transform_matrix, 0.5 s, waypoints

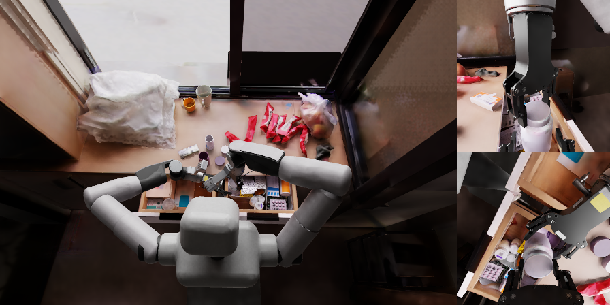R 297 -56 274, 0 1 -100, 86 51 0, 48. L 300 -35 228, -16 -95 -26, -99 17 0, 70. Camera -86 -36 1298, 46 1 -89, 2 -100 0
right matrix: -0.506 0.863 -0.001 0.297 0.863 0.506 0.005 -0.056 0.005 0.001 -1.000 0.274; gripper: 0.048
left matrix: -0.042 -0.986 -0.163 0.300 -0.259 0.168 -0.951 -0.035 0.965 0.002 -0.262 0.228; gripper: 0.070

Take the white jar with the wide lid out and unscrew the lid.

right matrix: -0.507 0.862 0.000 0.299 0.862 0.507 0.002 -0.045 0.001 0.001 -1.000 0.285; gripper: 0.004
left matrix: -0.045 -0.985 -0.164 0.298 -0.256 0.170 -0.952 -0.041 0.966 -0.001 -0.260 0.237; gripper: 0.030
